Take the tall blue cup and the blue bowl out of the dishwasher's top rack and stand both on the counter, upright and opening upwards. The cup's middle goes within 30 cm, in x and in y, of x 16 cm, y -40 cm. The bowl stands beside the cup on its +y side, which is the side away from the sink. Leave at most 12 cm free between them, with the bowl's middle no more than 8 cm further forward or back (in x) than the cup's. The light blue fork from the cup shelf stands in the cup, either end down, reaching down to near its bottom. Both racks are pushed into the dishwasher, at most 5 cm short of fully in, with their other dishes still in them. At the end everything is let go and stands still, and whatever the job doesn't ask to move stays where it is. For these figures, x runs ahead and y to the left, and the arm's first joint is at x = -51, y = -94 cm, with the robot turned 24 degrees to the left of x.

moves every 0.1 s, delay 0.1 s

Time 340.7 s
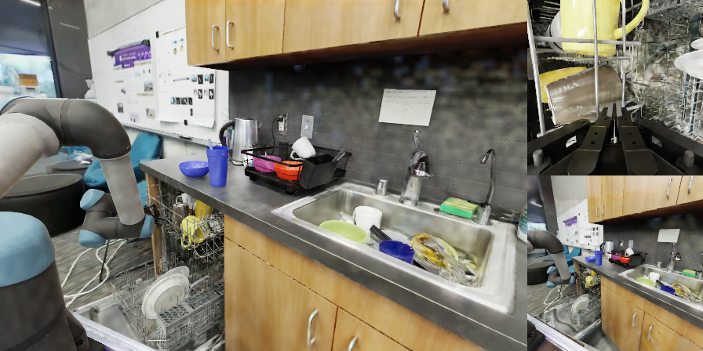C516 R397631506557557559460582459001

R513500512
R513500512
R514500513
R514500513
R514500513
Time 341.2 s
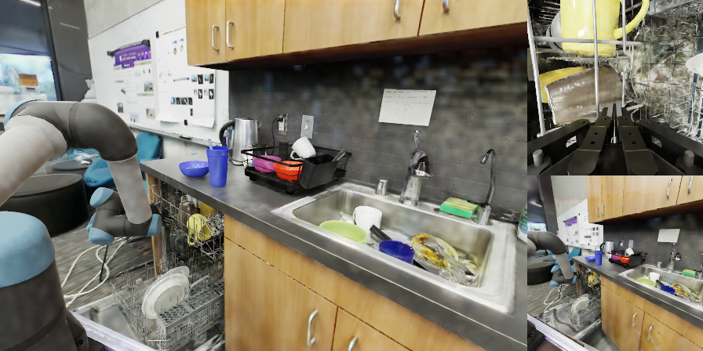C516 R402631511557557559460582459001

R513500512
R512500511
R508500507
R508500507
R508500507
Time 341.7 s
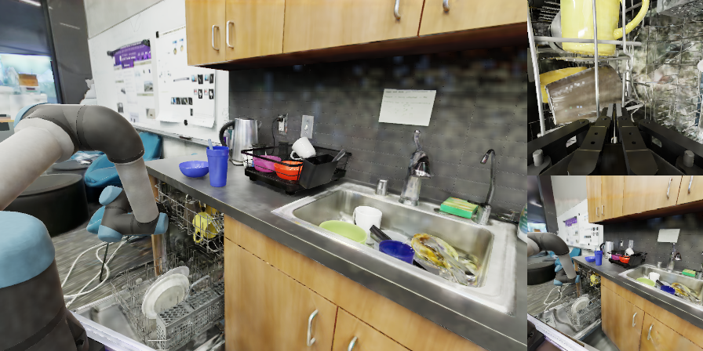C516 R406631515557557559460582459001

R510501509
R509501508
R509500507
R508500506
R507500506
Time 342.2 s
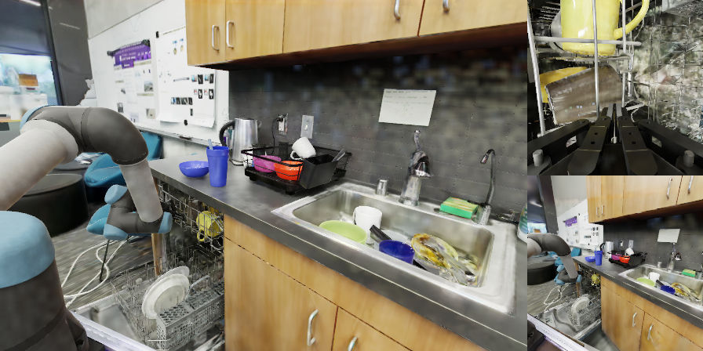C516 R409631519557557559460582459001

R506501506
R506501505
R505501504
R505500504
R505501503
